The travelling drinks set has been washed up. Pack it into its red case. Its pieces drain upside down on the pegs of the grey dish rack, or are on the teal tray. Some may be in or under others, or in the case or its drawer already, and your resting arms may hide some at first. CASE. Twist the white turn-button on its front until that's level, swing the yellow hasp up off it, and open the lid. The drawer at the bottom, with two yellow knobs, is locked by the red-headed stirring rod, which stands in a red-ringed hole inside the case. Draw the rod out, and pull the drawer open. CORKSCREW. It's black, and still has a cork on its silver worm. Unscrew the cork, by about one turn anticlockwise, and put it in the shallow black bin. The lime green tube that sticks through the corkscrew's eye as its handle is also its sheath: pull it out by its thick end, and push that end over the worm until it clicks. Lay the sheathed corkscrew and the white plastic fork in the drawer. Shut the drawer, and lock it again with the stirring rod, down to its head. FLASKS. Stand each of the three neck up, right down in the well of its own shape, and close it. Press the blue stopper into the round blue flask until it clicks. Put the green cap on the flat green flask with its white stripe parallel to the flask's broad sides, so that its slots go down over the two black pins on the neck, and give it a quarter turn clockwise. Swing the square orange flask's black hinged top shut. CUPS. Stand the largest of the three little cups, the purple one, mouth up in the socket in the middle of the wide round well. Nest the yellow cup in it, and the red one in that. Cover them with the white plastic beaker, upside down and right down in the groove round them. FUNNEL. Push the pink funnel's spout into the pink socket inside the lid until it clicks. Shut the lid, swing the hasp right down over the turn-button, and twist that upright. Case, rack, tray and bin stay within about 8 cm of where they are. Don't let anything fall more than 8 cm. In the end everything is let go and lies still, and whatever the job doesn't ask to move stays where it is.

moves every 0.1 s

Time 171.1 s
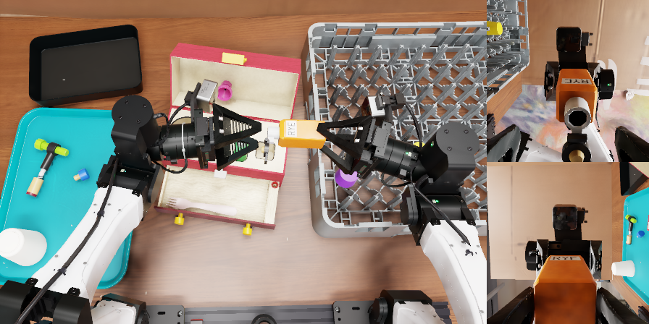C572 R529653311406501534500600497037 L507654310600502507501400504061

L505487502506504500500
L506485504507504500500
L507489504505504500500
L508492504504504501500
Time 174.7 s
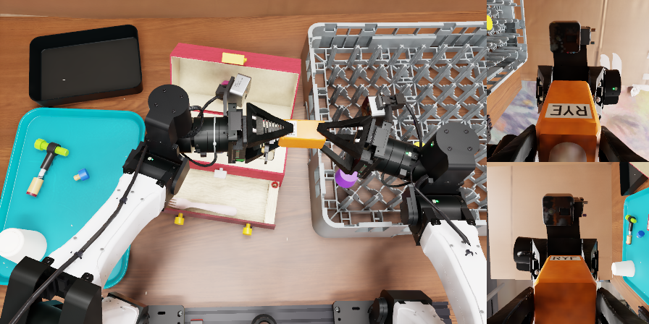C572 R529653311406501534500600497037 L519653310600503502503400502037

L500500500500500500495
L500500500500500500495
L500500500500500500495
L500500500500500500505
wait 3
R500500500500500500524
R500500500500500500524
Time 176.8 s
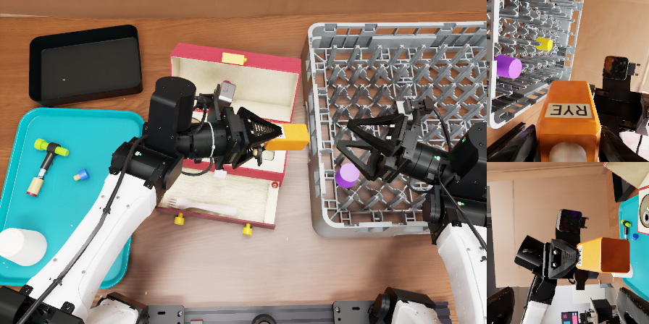C572 R540654311408504539501600493066 L514663313591538519536408515037

R501525541524515466500 L497542530518495552500
R505540549527518453500 L490544526517501554500
R512552540527512441500 L486533523517509554500
R518555530526505435500 L485523523517515552500
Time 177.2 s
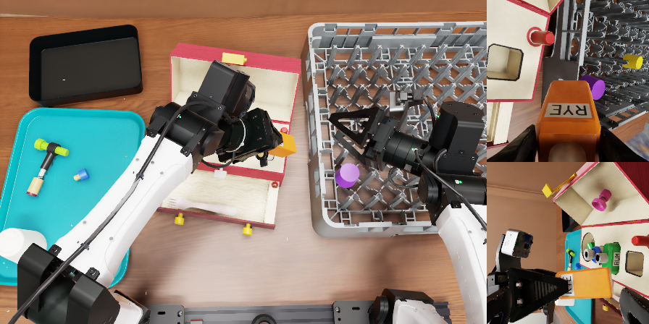C572 R540668320422535552541591501067 L514677317557580518581442505037

R524552515522494432500 L487521523515518547500
R527550505517486432500 L487523522512518544500
R531543496513477435500 L489527518509513530500
R533538489509471437500 L492529515508507517500
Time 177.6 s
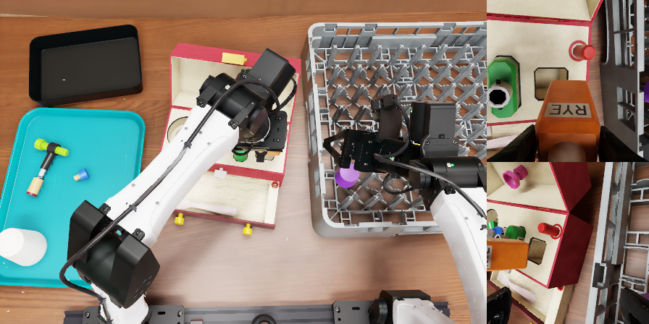C572 R547684317449574545585550516067 L512684321525595518596477485037

R534532484505466442500 L492519509506503508500
R534527482501463446500 L492514502502501506500
R527531489499472461500 L492511498499500504500
R520537495499481475500 L495509498499500503500
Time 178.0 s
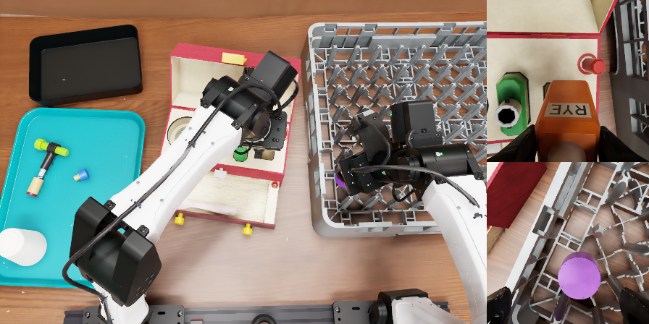C572 R555693310476592532590508543067 L512686323522595522597482482037

R512529498498490486500 L495509497
R506523494496494492500 L495509497
R502513496497496495500 L496508498
R500511496498497497500 L498504499
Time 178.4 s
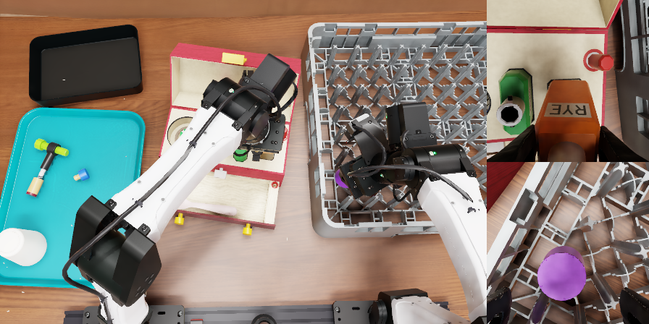C572 R557697310482594530588502548067 L511688322520596521597483482037

R499511496497498498500 L499502500
R498511496497498498500
R498508497
R499505498
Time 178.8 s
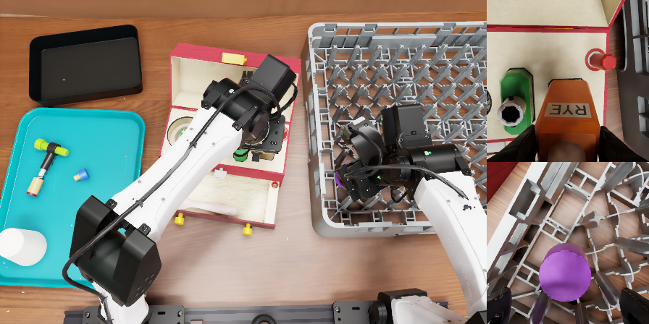C572 R557700309483595528587501550067 L510689322520596521597484482037

R500502499
hold
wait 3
R498502502 L501503499
R497504504 L501506498
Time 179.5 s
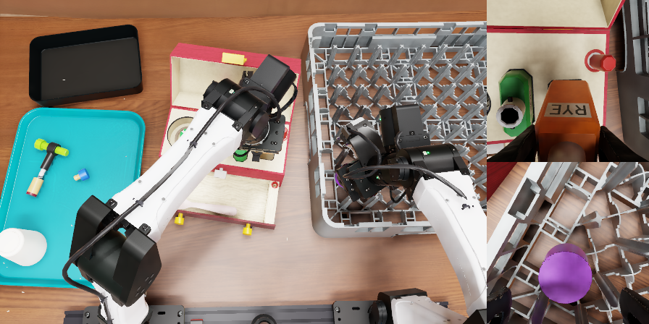C572 R557700309483595528586501550068 L511689323520596521597484482037

R496504503500501501500 L501507497
R497505502 L501506497
R498506502500503501500 L501504498
R498506502500503501500 L501502498
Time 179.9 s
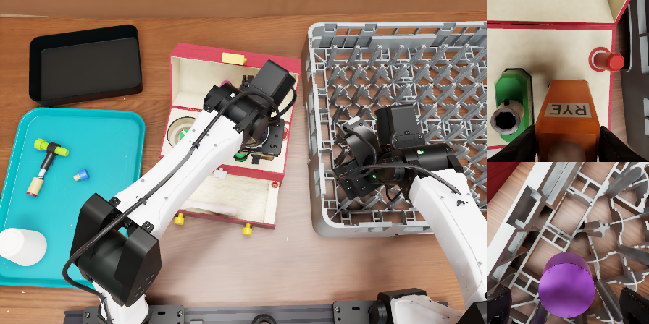C572 R556702310483594528586501551068 L510692322520596520597484482037

R499507501499503501500 L499498497
R499507500 L498494496502499499500
R500507500 L497492495
R500506500 L498494497500499501500
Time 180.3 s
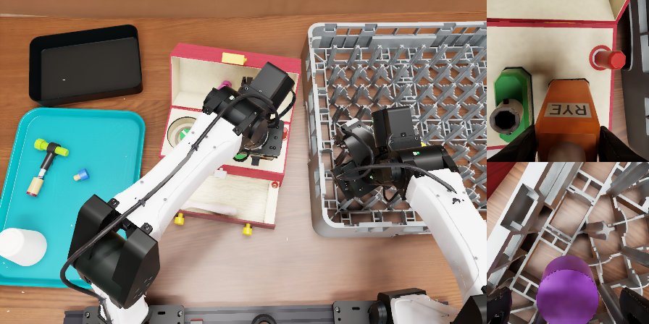C572 R555704311483594528587501550068 L510693322520596521597484482037

R500506501500501500500 L500495500498499503500
R499506500 L502496503497499504500
R500505500500500500500 L504497506498499505500
R500503500 L505499507497498506500
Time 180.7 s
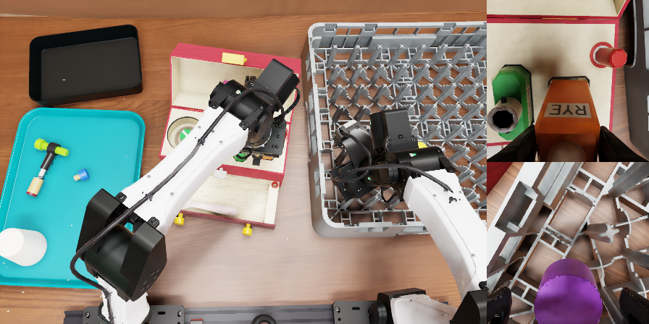C572 R555706311483594528586501550068 L511693322516597517597487482037

L506499508496498508500
L506498508496497507500
L506500508497497507500
L506500507497497506500
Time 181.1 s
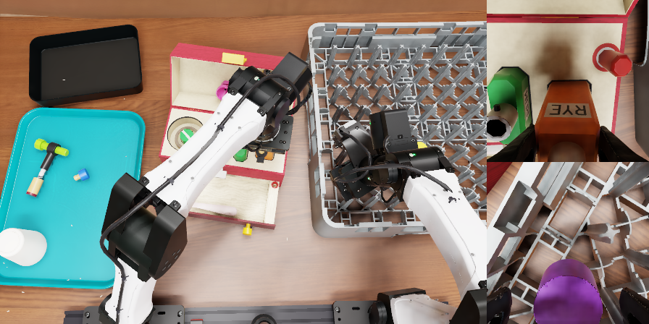C572 R555707311483594528586501550068 L512695323507599510598495483037

L506499507498497506500
L505500506499497504500
L505501506501498502500
L504501506
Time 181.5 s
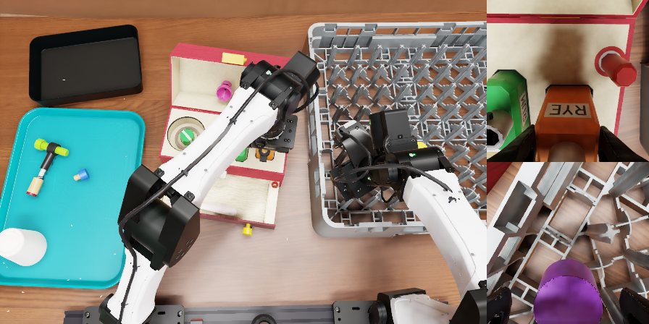C572 R555707311483594528586501550068 L513697323502600506599499484037

L503502504
L502503503501498501500
L501506502
L501509501500498502500
L500511500499498502500
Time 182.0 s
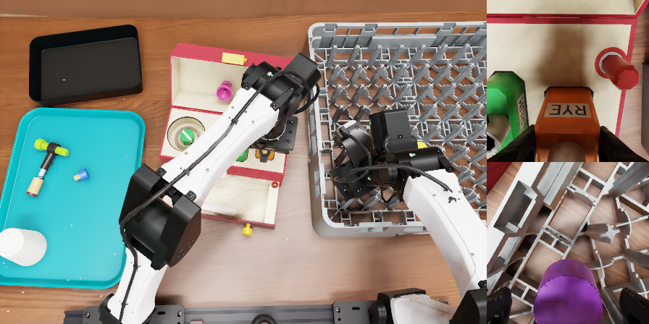C572 R555707311483594528586501550068 L513698323501600507599500483037

L500509500
L500511500
L500513500
L500513500
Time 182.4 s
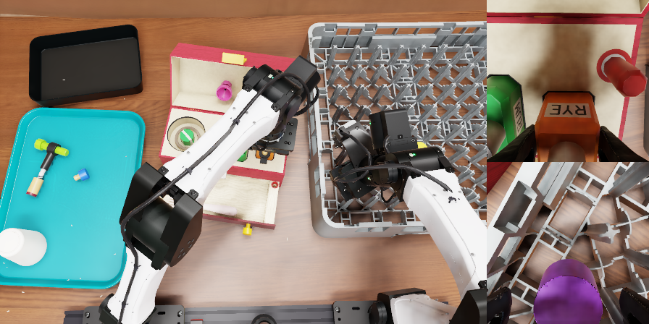C572 R555707311483594528586501550068 L513700323501600506599500484037

L500512500
L500512500
L499512500
L500511500500499501500
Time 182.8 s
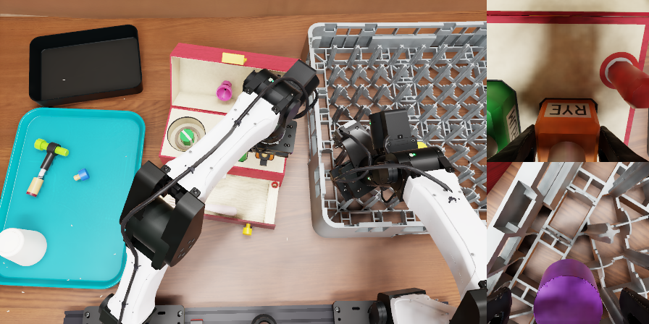C572 R555707311483594528587501550068 L513703323501600506599500484037

L500510501500500501500
L500507500
L500504500
L500503500
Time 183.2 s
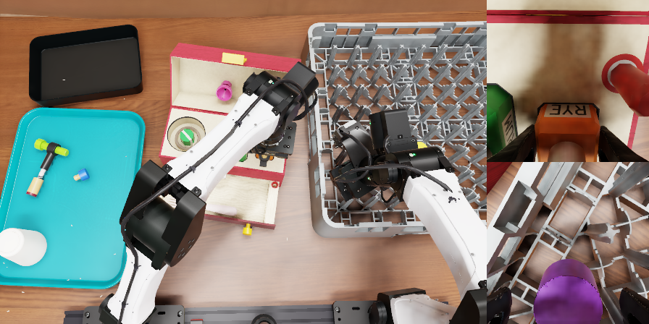C572 R555707311483594528587501550068 L513704323501600506599500484037

L500503500
L500503500
L500503500
L500503500
L500503500
L500503500
L500503501
L499503500
L499503501
L499503500
L500503500
L500503500
L499503500
R500500500500500500470 L499502500500500500514
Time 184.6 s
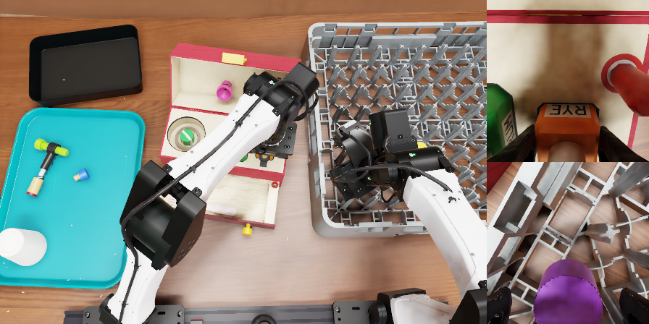C572 R555707311483594528587501550060 L513704323501600507599500483039

R500500500500500500470 L500502500500500500513
R500500500500500500486 L499501499499500500508
R500500500500500500495 L500500498
R500500500500500500495 L500500498
R500500500500500500495 L500500497
R500500500500500500505 L500500497
L500500497
L501482498500500499500
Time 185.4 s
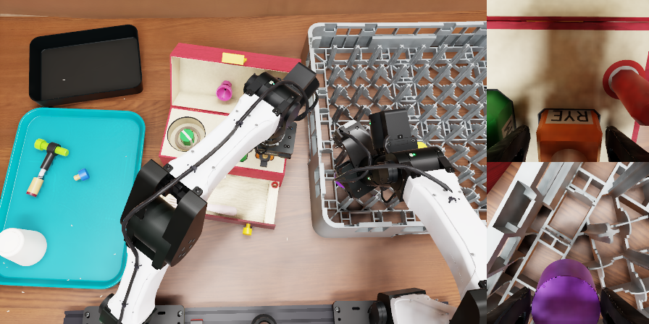C572 R555707311483594528587501550043 L513705324500600508599501484048

L503464499501500498500
L504452501
L506445504504500496500
L511454500515502495500
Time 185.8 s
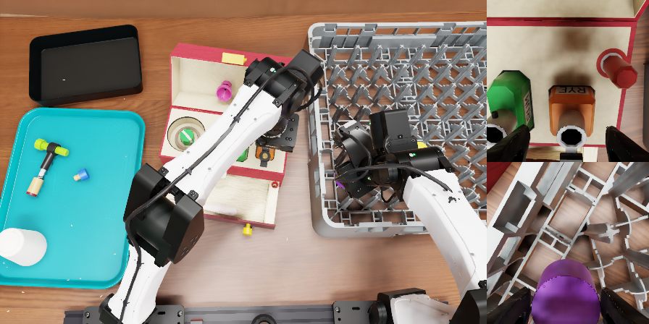C572 R555707311483594528587501550043 L513695324500600508599502483048

L517466497526504494500
L517467483538505493500
L512456475547503491500
L501459461549500487500
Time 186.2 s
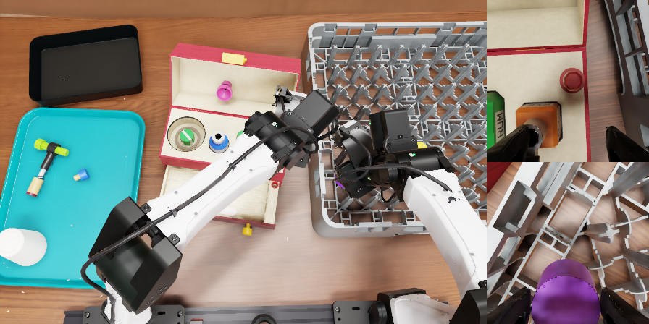C572 R555707311483594528587501550043 L520694323508591542598502478049

L489470451548497486500
L466501454537492493460
L455523462528489498460
L458526474519489502479
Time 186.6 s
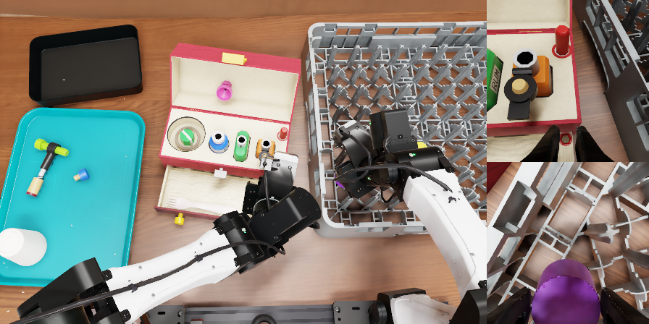C572 R555707311483594528587501550043 L516698305519561577597499477008

L464517481514491502500
L479496492510493499500
L489485498507496497500
L501480516505498496500
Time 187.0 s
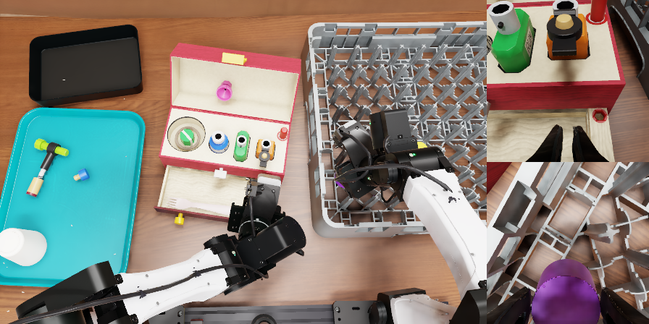C572 R555707311483594528587501550043 L510704301512555583598504482006

L507482529503499496500
L506487531
L507490529
L509487518501503498500
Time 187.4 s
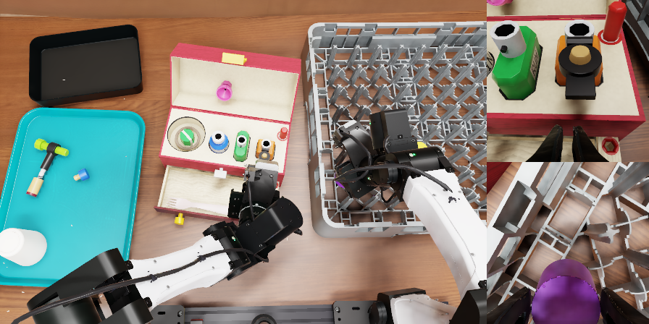C572 R555707311483594528587501550043 L509705309510554584599505486006

L510485511501503498500
L511482507502503497500
L509482506502503496500
L509483506502502496500
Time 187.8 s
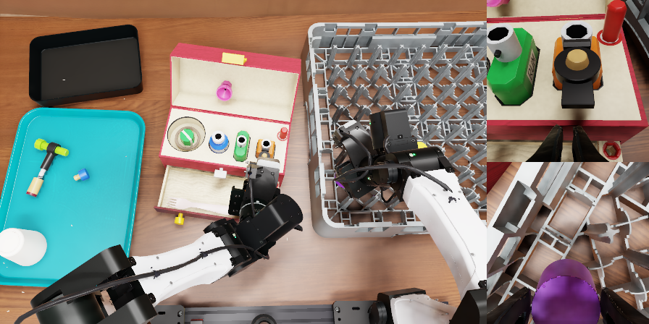C572 R555707311483594528587501550043 L509705310510554583599506484006

L508483506502502496500
L507484505502501496500
L504487503501501497500
L502490501
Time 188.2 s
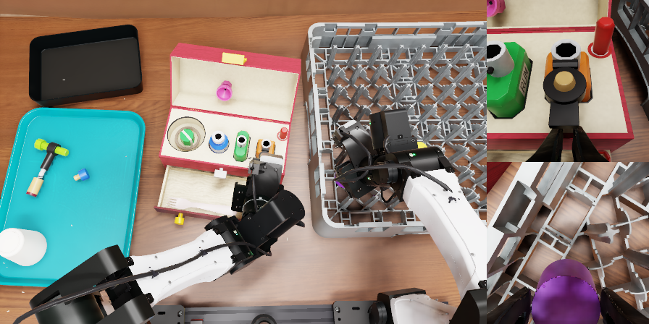C572 R555707311483594528587501550043 L511702311513553584598503483006

L501492501
L499497500
hold
hold
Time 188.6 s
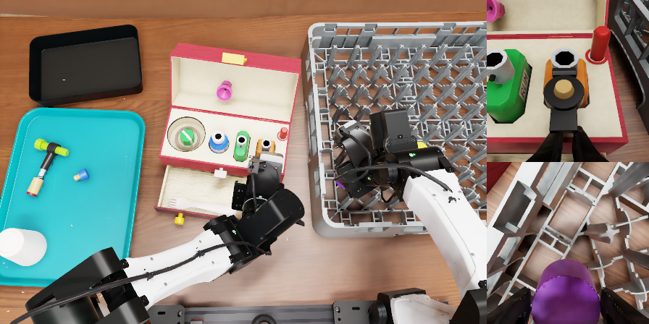C572 R555707311483594528587501550043 L512701311514553584598502483006

L499494502
L499488505
L500479507502500498500
L501473508503500497500
